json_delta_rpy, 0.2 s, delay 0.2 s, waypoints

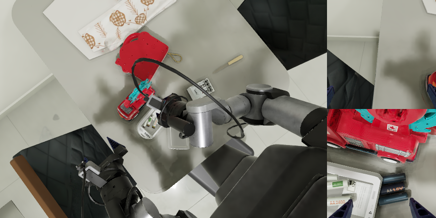R 373 -36 97, 48 12 -87, 23 -97 0, 63. L 446 225 206, 83 -10 -54, -14 -99 -2, 103. Camera 340 -9 842, 2 -4 -100, -77 -63 0

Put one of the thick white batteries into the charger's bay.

{"right": {"position": {"x": -36.3, "y": 67.6, "z": -21.7}, "rotation": {"roll": -0.9, "pitch": 3.8, "yaw": 0.4}, "grip": 0.60}}
